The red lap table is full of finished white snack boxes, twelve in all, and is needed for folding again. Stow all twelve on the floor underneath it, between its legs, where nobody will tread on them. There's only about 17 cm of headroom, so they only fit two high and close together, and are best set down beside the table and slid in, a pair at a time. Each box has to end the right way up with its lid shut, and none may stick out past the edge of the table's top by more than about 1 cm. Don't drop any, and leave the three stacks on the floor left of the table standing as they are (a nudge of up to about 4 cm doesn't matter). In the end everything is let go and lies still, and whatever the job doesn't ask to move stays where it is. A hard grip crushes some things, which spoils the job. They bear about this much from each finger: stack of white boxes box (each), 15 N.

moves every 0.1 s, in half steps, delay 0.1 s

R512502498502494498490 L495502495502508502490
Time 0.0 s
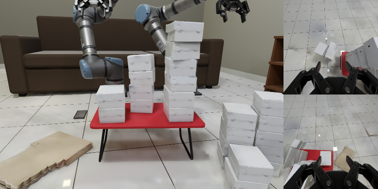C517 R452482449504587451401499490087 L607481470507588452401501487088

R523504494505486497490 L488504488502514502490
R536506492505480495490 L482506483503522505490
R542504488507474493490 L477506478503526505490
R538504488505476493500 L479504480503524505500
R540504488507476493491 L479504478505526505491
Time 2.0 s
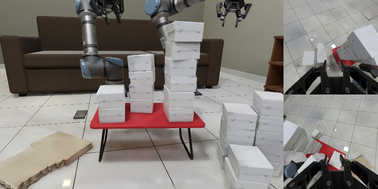C517 R475486443534590472417515447048 L596485459478591464407491535049

R540506488507476493491 L477506478505526505490
R542506488507474493491 L477506478505528505491
R546506489507472491490 L475506478505528505492
R540506490507476493500 L479504480503526505500
R540506490507476493490 L479504480503526505490
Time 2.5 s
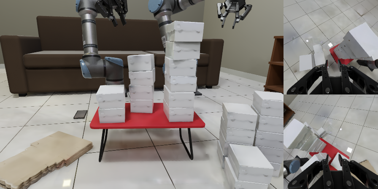C517 R482487441541589480425520437039 L592486456471591470413488547040

R540506488507474493490 L479504478503526505490
R544506489507474493491 L477504478503528505491
R547506487507472491492 L475506476505528507490
R540504490505476493500 L479504478503526505500
R542504488507476493490 L479506478505526505491
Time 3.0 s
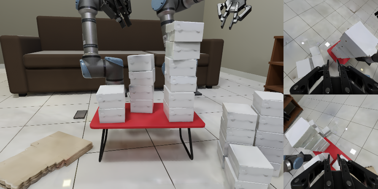C517 R488488439546588489435526429029 L589487453465591476420484559030

R542504488507474493490 L477506478505526505491
R544506489507474493490 L477506478505528505491
R546506489507472491490 L475506478505530505490
R540506490507476493500 L479504480503526505500
R542506490507474493491 L479506480503526505490
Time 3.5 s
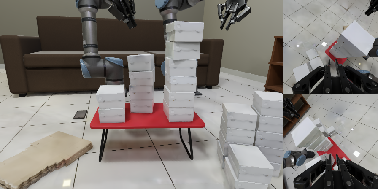C517 R494489438550586499446531422019 L586488449460590484430481569021

R542506488507474493491 L479506480503526505490
R544506489507474493491 L477506478505528505491
R547506487507472491490 L477506478505528505490
R542506490507476493500 L481506481505526505500
R542506490507476493490 L479506478505526505490
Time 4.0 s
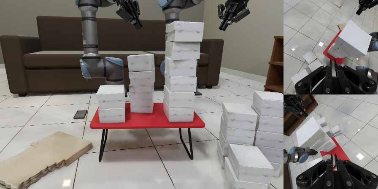C517 R500489436553584509458535416010 L583489446456589492441477577011

R542506490507474493490 L479506478505526505490
R544506489507474493490 L477506478505528505491
R547506487507472491490 L477506478505528505491
R540504490505476493500 L481506481503526505500
R542504490507476493500 L481506481503526505500
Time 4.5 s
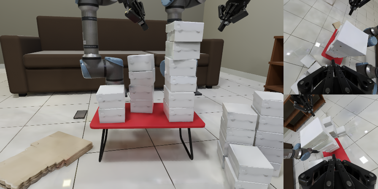C517 R507490435554582519471540413000 L579490443453588501452474584001

R542504490507474493500 L481506481503526505500
R542506490507474493500 L479506478505526505500
R542506488507474493500 L479504478505526505500
R538506490507476493500 L481504481505524505500
R532504491505482495500 L484504485503520505500
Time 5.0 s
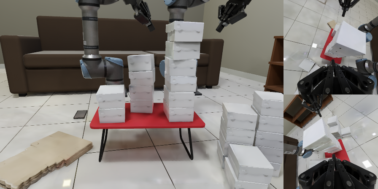C517 R513491433554579529484544412000 L576491440451587509465471589001

R528504492505484495500 L486504486503518505500
R525504494505484495500 L488504488502516502500
R525504494505486495500 L488504488502516502500
R525504494503486494500 L488504488502516502500
R523502494503486496500 L490502488502514502500
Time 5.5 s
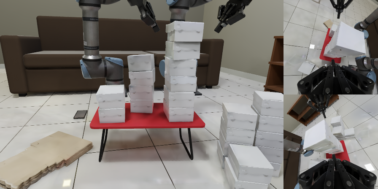C517 R517492432553577536493547412000 L574492438451586515474469591001

R521502495503488496500 L490502488502514502500
R519502495503488496500 L491502491502512502500
R519502497503490496500 L491502491502510502500
R517502497502490498500 L493502493502510502500
R515502496502492498500 L493502493502508502500
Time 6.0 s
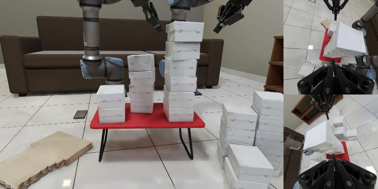C517 R520492431552575540499548412000 L573492437451585519480468593001

R513502496502492498500 L493502493502508500500
R513502496502492498500 L495502493502508500500
R511502498502494498500 L495502495502506500500
R511502498502494498500 L495502495502506500500
R509502497 L497500495
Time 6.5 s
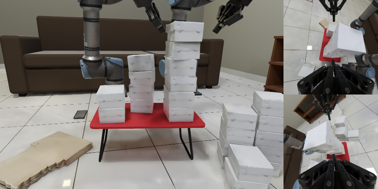C517 R522492431551574543503549413000 L572492436451584522484467593001

R509502497502494498500 L497500495500506502500
R509500497 L497500495
R509500497 L497500495500506502500
R511500498500494498500 L495502495
R511502498 L495502495502506500500
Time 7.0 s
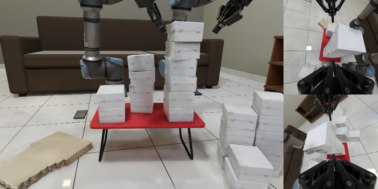C517 R523493430551573545505550413000 L571493435451584524487466593001

R511502498502494498500 L495502495
R509502497 L497502495502506500500
R508502499 L497500495
R506500499
R504500501
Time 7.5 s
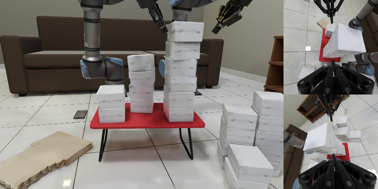C517 R524493430550573547508550414000 L571493435452584525490466593001

hold
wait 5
R501508508 L498508510
R499514518 L497514520
R500520528 L493520529
R498522536 L492522537
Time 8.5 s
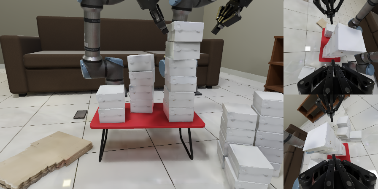C517 R525494431550573547508550414000 L570494435452584526490465593001

R500524540 L494526540
R499526542 L493526541
R499526542 L493528541
R500524538 L494524538
R500524538 L494524538
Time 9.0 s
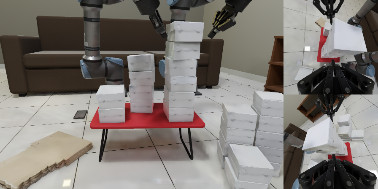C517 R525497437550573547508550414000 L569497441452584526491465593001

R500524538 L494524540
R500526540 L494526540
R500526540 L491526541
R500526540500498500500 L491528541
R498526538 L492526539
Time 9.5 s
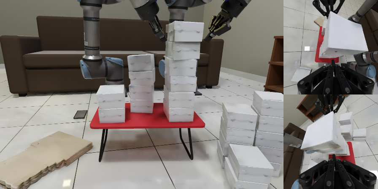C517 R525501442550573547508550414000 L568501446452584526491465593001

R498524536 L494524538
R499522534 L495522534
R499518530 L495520530
R500516528 L494518525
R502514525 L494516523
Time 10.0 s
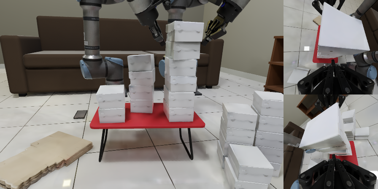C517 R525505447549572548509551414000 L567505452452584526491465593001

R502514523 L495514521
R503512521 L495512519
R503512519 L495512517
R501510516 L496510515
R504508513 L492508511
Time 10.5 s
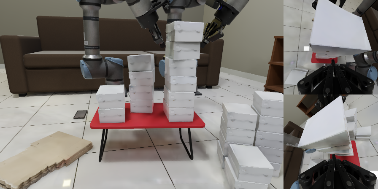C517 R525507451549572548509551414000 L566507455452584526491465593001

R507504509 L491506509
R509504507 L489504506
R509502506 L487502504
R509502506 L487502504
R509502506 L489502502
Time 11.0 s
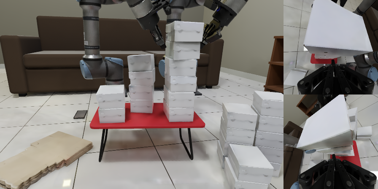C517 R526508452549572548509551414000 L565508456452584526490465593001

R509500506 L489502502
R507500505 L489500502
R508500503 L491500503
R506500503 L491500503
R506500503 L492500501
